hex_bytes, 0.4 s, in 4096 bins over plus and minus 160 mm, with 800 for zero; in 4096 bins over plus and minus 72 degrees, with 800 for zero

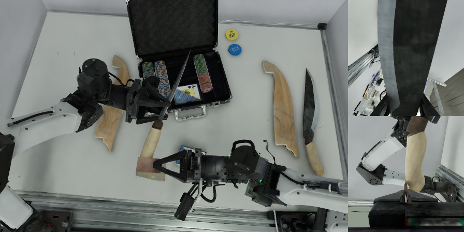R -29 593 128, -100 2 7, 2 100 5, 4. L -24 619 273, 96 7 -27, 16 -92 35, 42. Camera 851, 0 92 38, 100 0 0

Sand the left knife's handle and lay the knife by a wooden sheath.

AF480F78C7F2A52808FFF8087F98067FF8027F5B6F
